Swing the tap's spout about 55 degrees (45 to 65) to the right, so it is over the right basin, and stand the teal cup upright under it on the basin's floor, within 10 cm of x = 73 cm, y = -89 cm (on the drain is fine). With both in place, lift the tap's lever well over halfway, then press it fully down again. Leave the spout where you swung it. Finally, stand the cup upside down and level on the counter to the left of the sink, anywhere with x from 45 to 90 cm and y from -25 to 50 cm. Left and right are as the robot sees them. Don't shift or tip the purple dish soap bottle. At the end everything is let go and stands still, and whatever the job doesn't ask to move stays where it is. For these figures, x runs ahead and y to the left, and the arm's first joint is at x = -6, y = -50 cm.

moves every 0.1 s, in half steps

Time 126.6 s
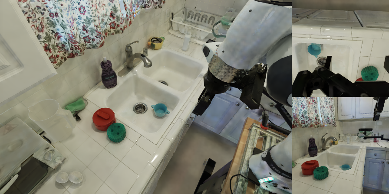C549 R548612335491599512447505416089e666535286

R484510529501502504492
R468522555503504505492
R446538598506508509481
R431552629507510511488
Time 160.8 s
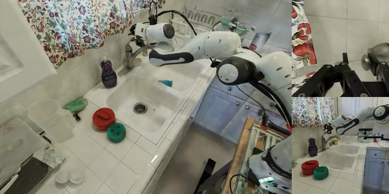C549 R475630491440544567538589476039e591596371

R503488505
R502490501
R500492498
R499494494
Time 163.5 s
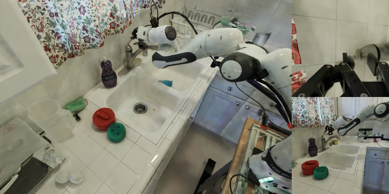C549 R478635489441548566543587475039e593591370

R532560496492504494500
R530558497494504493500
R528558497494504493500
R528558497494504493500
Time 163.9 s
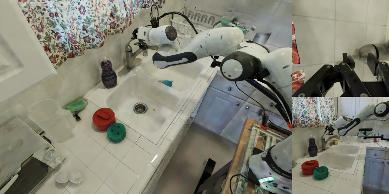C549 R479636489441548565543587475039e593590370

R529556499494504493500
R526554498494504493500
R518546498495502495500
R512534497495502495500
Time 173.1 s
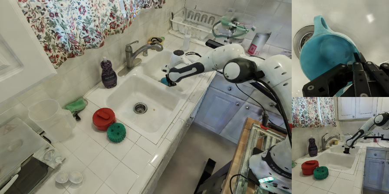C549 R548729475495599511544512411003e608608381

R512474481
R510480483
R506482484
R505490480
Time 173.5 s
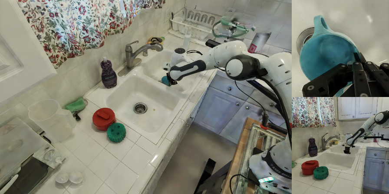C549 R549726476495599512543513411003e609604381

R502502477
R500510477
R498514484
R498512492
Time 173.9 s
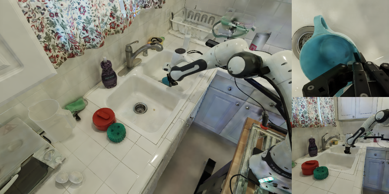C549 R549726472496599510543511410003e610601381

R498506500
R498502507
R498500509
R498500507
R498500507
R498500507
R498500507
R498502507
R500502506
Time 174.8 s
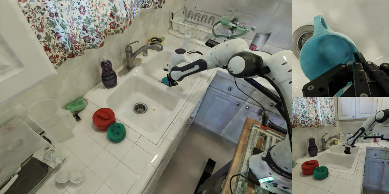C549 R549726472495599510543511410003e610601381

R499504504
R499506502
R498506500
R500506500
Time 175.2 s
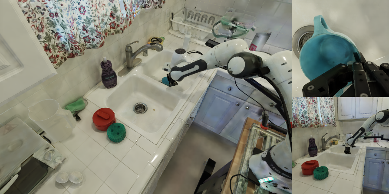C549 R549726473495599511543512410003e610602382

hold
hold
hold
hold
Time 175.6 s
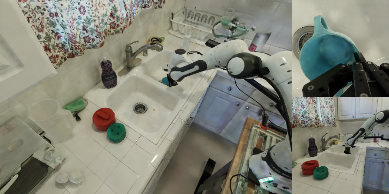C549 R549727473495599511543512410003e610603382

hold
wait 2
R499464496500498500497
R500430492500494500497
R500378485500490500497
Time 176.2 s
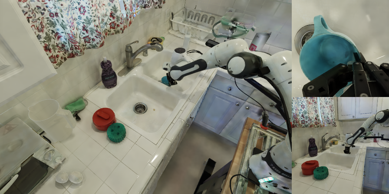C549 R548723474495599511543513411003e610600381

R506340476498486499497
R514314464498482499497
R521306451495480497497
R519314427495474497497
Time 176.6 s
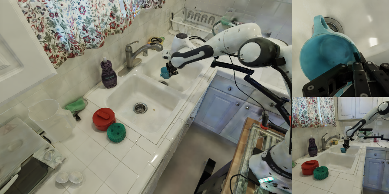C549 R546697475494599512550514414003e613584378

R514328408495470497497
R500358374496462499497
R490382346494456500497
R482422319494450500497
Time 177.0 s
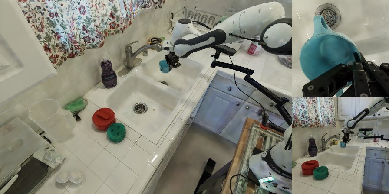C549 R541675462492599511565513425003e617565371

R478450305494446500497
R477476302496446499497
R476490304498446500497
R477498308499448502497
